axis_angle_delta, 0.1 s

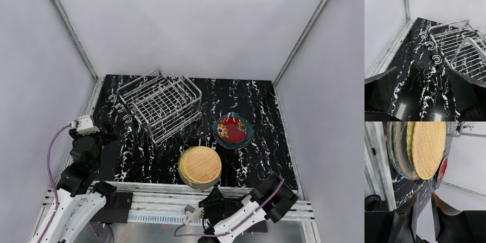R 41 -160 113, 85 24 -47, 45 10 88, 18. L 228 322 290, 95 26 -16, 27 -96 8, 87. Camera -144 -25 994, 51 2 -86, 5 -100 1

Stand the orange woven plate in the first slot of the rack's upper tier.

right position: 0.3 0.0 0.5; rotation: -0.28 -0.87 0.41 2.4; gripper: 1.8
left position: 0.0 0.0 0.0
